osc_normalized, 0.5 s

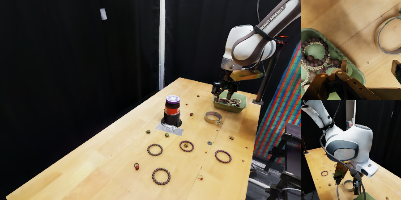R 503 -111 87, 1 2 -100, 55 83 2, 75. Camera 357 658 484, 55 -67 -50, -78 -63 -1

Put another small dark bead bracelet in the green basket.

[-0.044, 0.337, -0.037, 0.002, -0.006, -0.005, -0.70]
